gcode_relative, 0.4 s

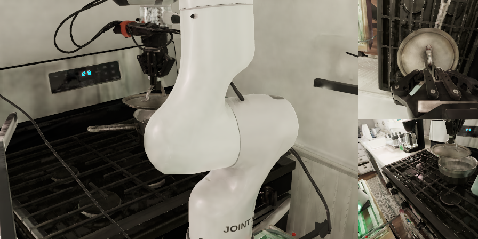R 513 -250 262, -8 9 -99, 99 13 -7, 13. Camera -437 456 623, 71 -60 -37, -64 -77 -1

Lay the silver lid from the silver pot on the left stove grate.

G91 G1 X0.0 Y-0.6 Z-1.2 A0.3 B0.0 C-0.1 S0.3
